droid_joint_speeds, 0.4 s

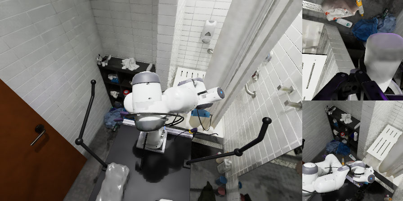R joints -20 -46 -61 -168 -15 121 -71, 161 -195 619, 28 43 -86, -32 89 34, 43. Camera -521 -84 1424, 64 15 -75, 22 -97 0

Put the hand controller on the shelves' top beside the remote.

[0.77, 0.25, 0.55, 0.01, 0.32, 0.55, 0.69, 0.98]
